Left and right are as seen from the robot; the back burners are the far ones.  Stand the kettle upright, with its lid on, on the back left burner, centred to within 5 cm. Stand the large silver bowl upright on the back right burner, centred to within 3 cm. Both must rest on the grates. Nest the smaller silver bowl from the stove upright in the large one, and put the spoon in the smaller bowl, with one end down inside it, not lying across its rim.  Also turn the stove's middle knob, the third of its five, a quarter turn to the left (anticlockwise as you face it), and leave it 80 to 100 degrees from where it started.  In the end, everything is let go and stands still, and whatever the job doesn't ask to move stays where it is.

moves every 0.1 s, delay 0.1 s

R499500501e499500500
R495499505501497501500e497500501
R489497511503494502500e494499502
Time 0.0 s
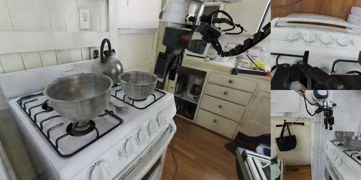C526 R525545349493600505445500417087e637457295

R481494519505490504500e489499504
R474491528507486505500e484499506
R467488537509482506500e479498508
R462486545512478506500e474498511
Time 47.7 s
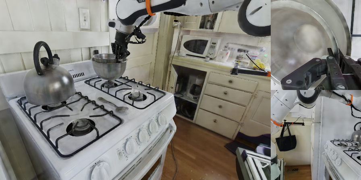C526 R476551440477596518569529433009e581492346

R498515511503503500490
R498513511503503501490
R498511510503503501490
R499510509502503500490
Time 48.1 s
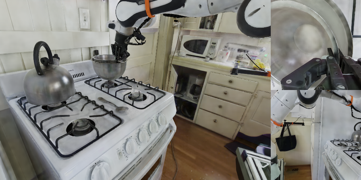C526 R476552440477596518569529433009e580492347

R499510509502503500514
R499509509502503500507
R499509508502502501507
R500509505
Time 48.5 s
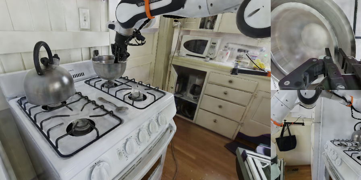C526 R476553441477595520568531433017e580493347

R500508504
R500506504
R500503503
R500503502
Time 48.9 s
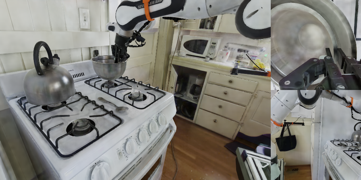C526 R476554442477595521567531432016e580493347

R499502501
R499502500
R499502500
R499502499
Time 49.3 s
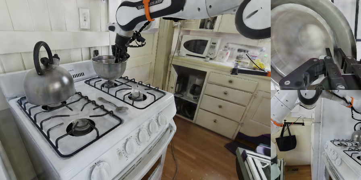C526 R476555443477595521567531432016e580493347

R499502499
R499502499
R499502499
R499502499
R499502499
R499502499
R499502499
R499502499
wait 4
R499487499
R499473499
R499465491498506499517
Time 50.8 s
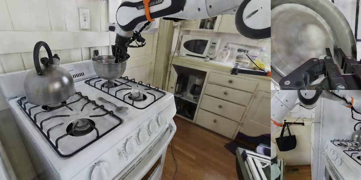C526 R476554443477595521567531432016e580493347

R499458483497512498517
R500464474495519497514
R501473467494523496505
R505482464493526494500
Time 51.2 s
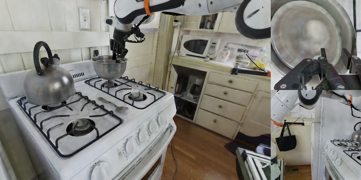C526 R474548439477595521558531425033e579493346

R508485463493527494500
R510487462493527493500
R511488461492528493500
R512489462493528493500
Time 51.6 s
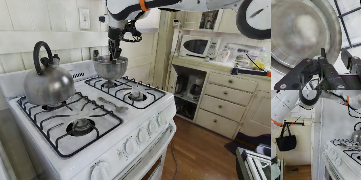C526 R472547430485597519538524410034e576493342

R511488464493528494500
R511490465494528494500
R511491465494528494500
R510493464493527494500
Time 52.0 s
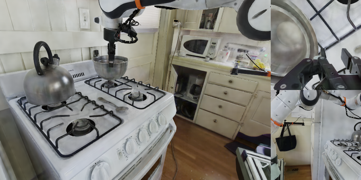C526 R471549420493599516513516402034e574493339

R509495463493527495500
R508498463493527495500
R507501462492528496500
R507505461492528496500
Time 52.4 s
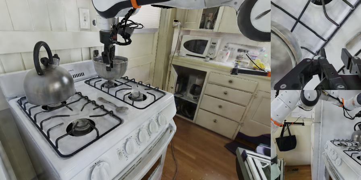C526 R471551410499599511487511401034e572493336

R508508461492528495500
R508510460491528495500
R509509462492526495500
R509504470493520496500
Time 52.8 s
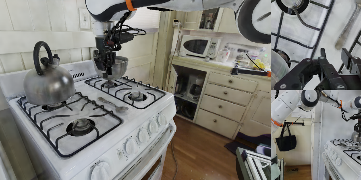C526 R470557401503600505461506408034e570493334

R510501473494517496500
R510498476494515496500
R510497477494514496500
R511495478495512497500
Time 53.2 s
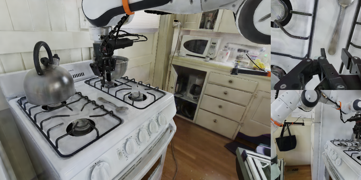C526 R470562395505600500446503416034e569493333

R510494481495510497500
R510492482496509497500
R510491483496508497500
R510491483496508497500
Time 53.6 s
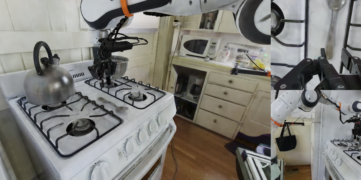C526 R470565392506600497439501421034e569493333

R510491483496508497500
R510489485496507498500
R510487487497505498500
R510486490497503498500
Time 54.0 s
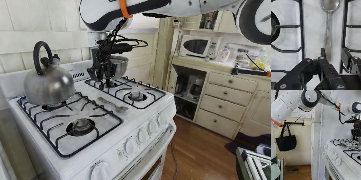C526 R470566389506600495434501425034e569493332

R510485491497502498500
R510484491497502498500
R510484491497502498500
R509485491
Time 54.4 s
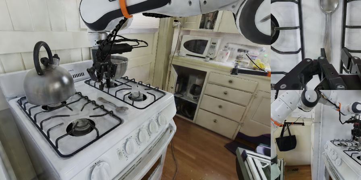C526 R470566389506600494433500426034e569493332

R507488493
R505493496
R502499498
R501503500
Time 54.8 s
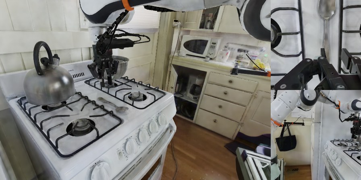C526 R472562387508599493432500426034e570491331

R500504500
R500503501
R499502501
R498501501
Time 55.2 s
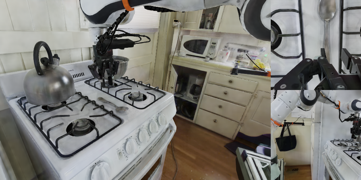C526 R472562387508599492432500426034e570491331

R498501501
R498500501
R498500501
R498500501
R498500501
R499512501
R501523500501499501500
R502536499
R504545498
R505541497
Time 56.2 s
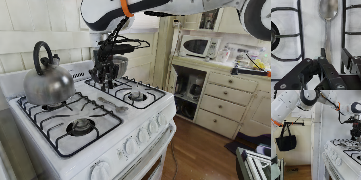C526 R473569387508599492432500427034e570491331

R505534497501497501500
R503524497501497501500
R502518497501497501500
R502514498501497501500
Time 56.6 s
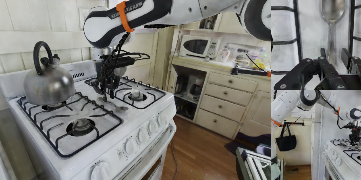C526 R474580386509599492432500427034e570491330

R501513499501497501500
R501509499501497501500
R500506500501497501500
R500502500501497501500
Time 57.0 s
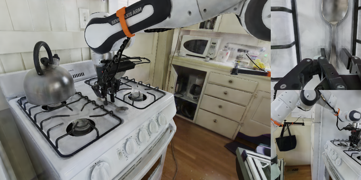C526 R474583386509599492432500427034e570491330

R499501500501497502500
R499500500501497502466
R500500500501497501466
R501500499500498501469
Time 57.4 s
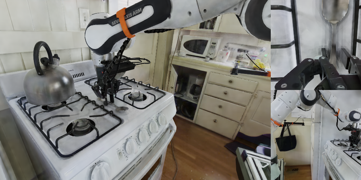C526 R474583386508599493433500426025e570491330

R502501500500499500479
R502501500500499500488
R502501500500499500489
R502501500500500500489
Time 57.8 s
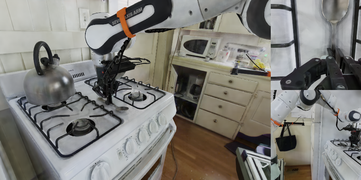C526 R474583386507600493434500425011e570490330

hold
hold
hold
hold
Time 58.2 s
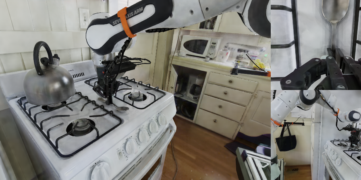C526 R474583385507600493434500425011e570490330

R500491501
R500480501
R500464501
R500449500
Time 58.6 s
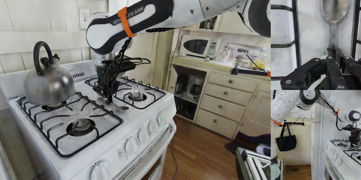C526 R474582386507600493434500425011e571489330

R501446499
R500450499
R500466499
R499480500
